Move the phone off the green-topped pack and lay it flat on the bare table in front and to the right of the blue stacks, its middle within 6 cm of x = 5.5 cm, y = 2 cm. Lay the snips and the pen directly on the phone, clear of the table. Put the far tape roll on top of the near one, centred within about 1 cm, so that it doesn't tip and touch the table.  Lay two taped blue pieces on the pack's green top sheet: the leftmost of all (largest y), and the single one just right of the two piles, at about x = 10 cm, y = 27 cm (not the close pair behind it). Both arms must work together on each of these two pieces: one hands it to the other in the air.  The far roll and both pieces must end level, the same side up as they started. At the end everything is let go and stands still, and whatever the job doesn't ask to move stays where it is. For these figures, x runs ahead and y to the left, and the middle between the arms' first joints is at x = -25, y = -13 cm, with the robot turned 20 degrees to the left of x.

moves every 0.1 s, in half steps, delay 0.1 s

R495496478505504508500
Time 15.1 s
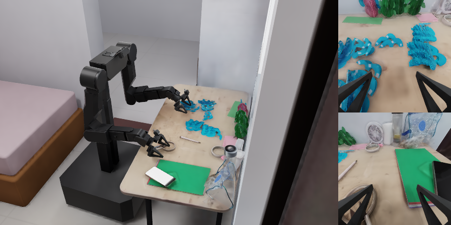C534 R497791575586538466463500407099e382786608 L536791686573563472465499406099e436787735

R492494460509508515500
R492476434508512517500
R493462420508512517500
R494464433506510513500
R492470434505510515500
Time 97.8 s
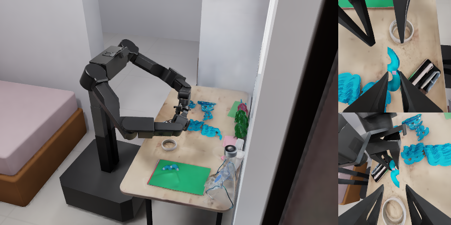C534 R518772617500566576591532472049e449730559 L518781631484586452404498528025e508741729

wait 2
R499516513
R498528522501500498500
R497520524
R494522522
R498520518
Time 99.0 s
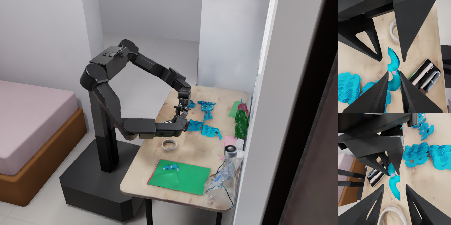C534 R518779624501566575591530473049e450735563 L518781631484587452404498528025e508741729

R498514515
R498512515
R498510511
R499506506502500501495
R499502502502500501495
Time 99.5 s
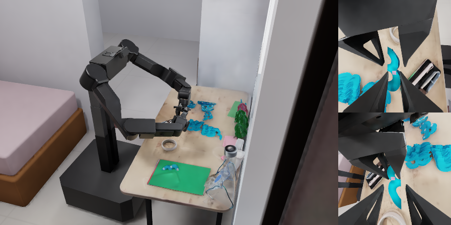C534 R518781627500566575591530473048e451737564 L518781631484587452404498528025e508741729

R500502500503502499490
R500502500503502499490
R498502499502502501490
R497502501502500501490
R497500501502500501490
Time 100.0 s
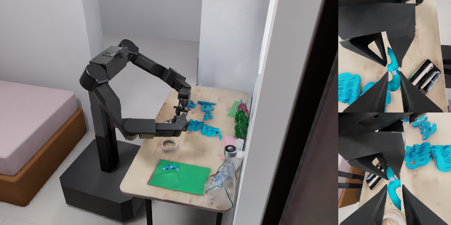C534 R518781627501565576591530473029e451737564 L518781631484587452404498528025e508741729

R500500500502500501490
R500500500502500501490
R500500500500500500490
R500500500500500500495
R500500500500500500495
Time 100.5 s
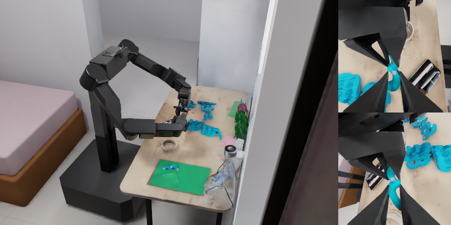C534 R518781627501565576591531473022e451737564 L518781631484586452404498528025e508741729

R500500500500500500495
R500500500500500500505
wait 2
L500500500500500500520
L500500500500500500520
L500500500500500500514
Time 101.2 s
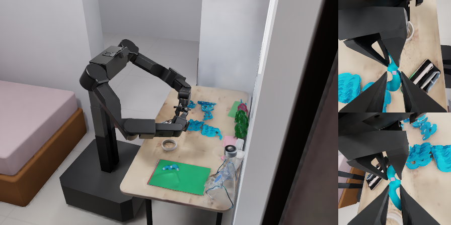C534 R518781627501565576591531473022e451737564 L518781631484586452404498528036e508741729

hold
hold
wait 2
R493500477 L505486515500500500511
R487500457 L510470530500500500511
R486506428497512501500 L519464549499500497524
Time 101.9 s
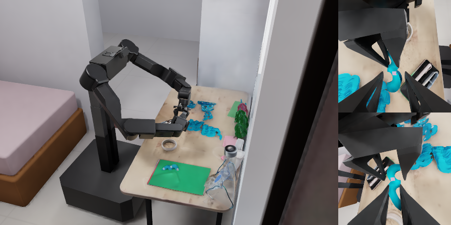C534 R517780627500564577592531475022e450737563 L518780632483586452404496528050e508740730

R485510406496524502500 L523464561499500497519
R480508415497522501500 L519470556499500497512
R477504430499520497500 L517468548498500496520
R482498435499522497500 L512462545497500498519e505462545
R479498431499522497500 L513462543499500497511e506458544
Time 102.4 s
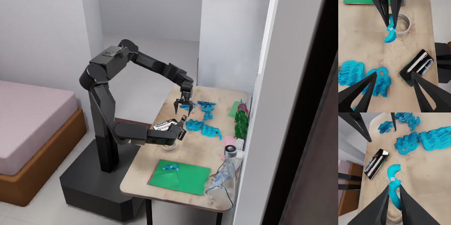C534 R514783607514564575584532457022e437737554 L522773644483586452404496528087e509735740

R479500424497524498500 L511462535503502495513
R480500426498524499500 L498464515501502498512
R478500433498522499500 L494464506498502499507
R479502428497524498500 L498476508
R480500426497524498500 L499490509e506474513
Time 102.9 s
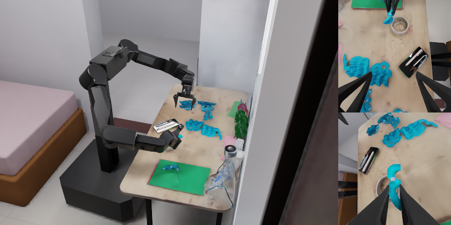C534 R510785589531564570572532439022e424737547 L524765648483586452404497528098e510728745

R479498428498522499500 L499496506e506474509
R480498429498524499500 L498496508
R481500427497524498500e447500486 L497498505
R477502430497522498500e451500488 L495500504
R480500429499524497500 L498500503
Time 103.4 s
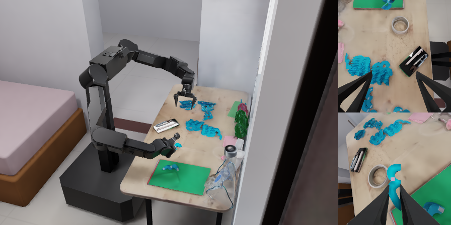C534 R507786572546564562557532424022e413736544 L524765649484587452404498528098e511725745

R480500422498526499500 L498500503
R480500422497526501500 Le503486502
R480502422497524501500 Le503486502
R479504419497526501500
R480504417497528501500 L502494497
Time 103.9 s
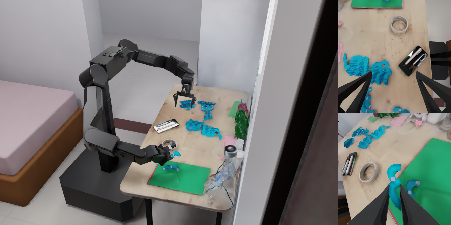C534 R504787556558564551540532414022e404735541 L524765649484587453404497528098e511724746

R476506417496526502500 L501496498
R477504415497528501500
R480502417497528501500
R477512423499528502500
R483516433500526500500
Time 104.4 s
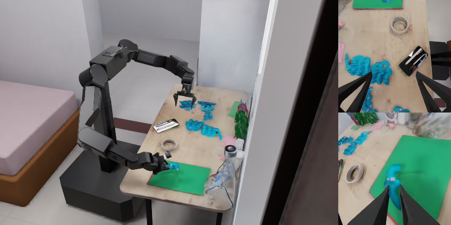C534 R500789538568564536519531407022e398734540 L524765649484587453404498528098e511724746

R482520445499522502500
R485510463499514502500
R490510478497510501500
R493516484497510501500
R494522491497508501500e490516508
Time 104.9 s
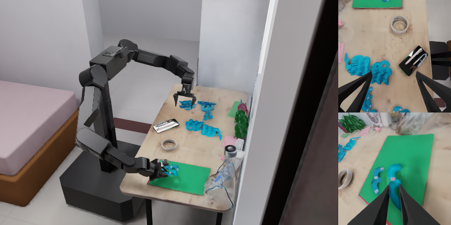C534 R498794531572564527506532405022e396735541 L524765649484587453404498528098e511723746

R497518498497506501500e493518507 Le503490499
R504510505 Le503490499
R505510508
R504510505
R503514499
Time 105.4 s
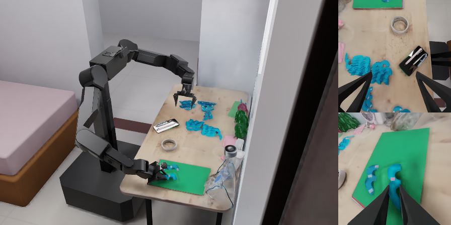C534 R497797531573565523503531405022e395737542 L524765649484587452404498528098e512722746

R502516501
R503510499
R502504501
R502500501500500500520
R502500501500500500520
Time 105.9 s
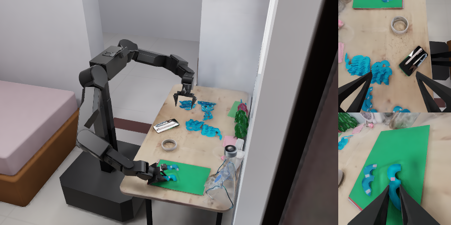C534 R497799530573564524503531405028e396738542 L524765649484587452404498528098e512722746

R502500501500500500514
hold
hold
hold
hold
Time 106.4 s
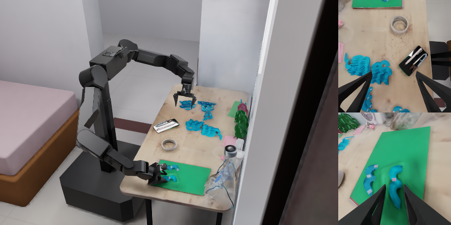C534 R498798530573564524503531405040e395738542 L524765649484587453404498528098e512722746

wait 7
R494480499
R486460496
R474442493498498499506
R471426487498498496506
R475422487497498493522
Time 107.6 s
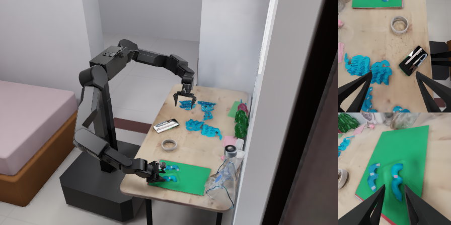C534 R494793530571566523501532405045e392734541 L524765649484587453404498528098e512722746

R481428493497498493519
R477436495498496496529
R477436495498496496520
R477434491496498495528
R479436492496498495518
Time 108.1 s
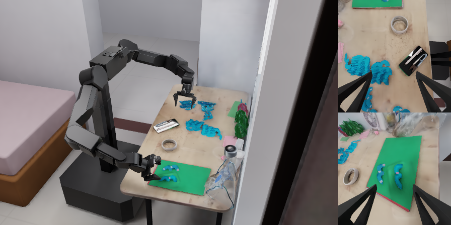C534 R489781527572565523501532405089e385727538 L524765649484587453404498528098e512722746

R488454497498498496510
R496470500
R500482504
R499482502
R501482503
R499482502
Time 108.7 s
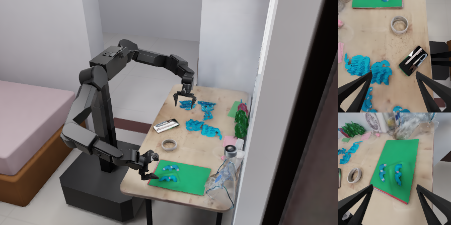C534 R487778527572565523501531405099e382724537 L524765649484587453404498528098e512722746

R498484499
R499490497
R500494500
hold
hold
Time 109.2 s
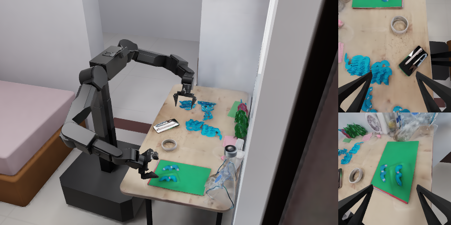C534 R487776527573565523502531405099e381723537 L524765649484587453404498528098e512722746

hold
hold
hold
hold
hold
